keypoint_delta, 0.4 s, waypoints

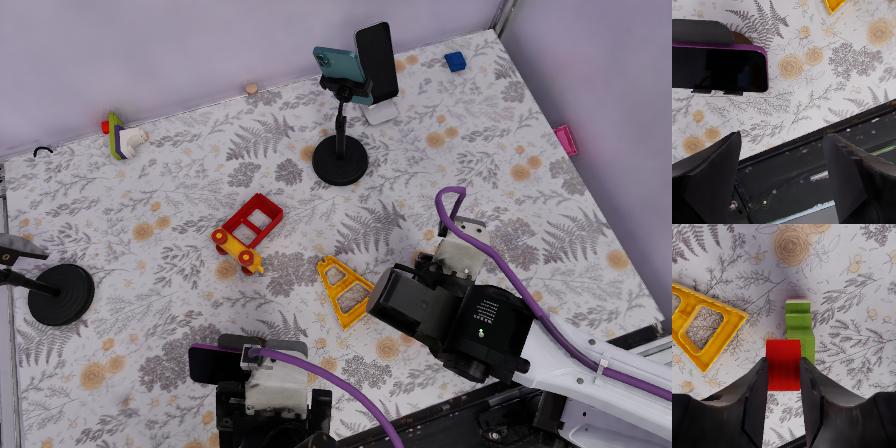R 133 651 121, 9 83 55, 97 5 -23, 25. L -68 577 -36, 4 80 60, 100 1 -8, 61. Camera 782, 0 94 35, 100 0 0

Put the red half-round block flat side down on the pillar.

R509505498534499497487495509 L500500500495500500504500500
